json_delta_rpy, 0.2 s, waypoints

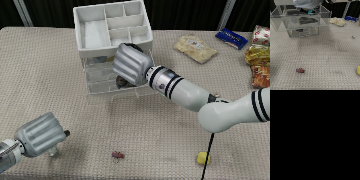R 479 22 154, 48 -4 -88, 25 97 9, 17, tips -20 103 107, -40 121 134, -36 84 80, -50 86 65, -64 81 48. L 267 243 57, 13 12 -98, 68 -74 0, 50, tips -2 91 126, 16 132 148, 18 85 84, 34 85 74, 52 85 66. Camera 2 -1 712, 57 2 -82, 5 -100 1

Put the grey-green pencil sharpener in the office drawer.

{"right": {"position": {"x": -1.9, "y": -0.2, "z": -2.3}, "rotation": {"roll": -0.1, "pitch": 0.2, "yaw": 0.1}, "grip": 0.08, "thumb": {"thumb_x": 0.0, "thumb_y": 0.0, "thumb_z": 0.1}}, "left": {"position": {"x": -3.2, "y": 6.5, "z": -3.3}, "rotation": {"roll": -1.5, "pitch": 1.5, "yaw": 0.9}, "grip": 0.46}}
